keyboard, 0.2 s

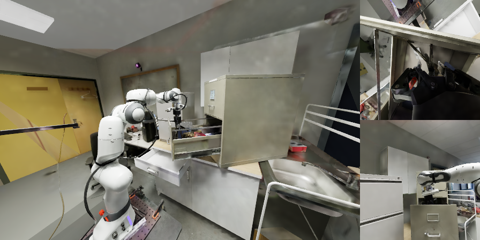R -35 279 909, 0 99 -17, -36 16 92, 60. Camera 637, -1 23 97, 100 4 0

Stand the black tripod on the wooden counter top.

> a1 x40
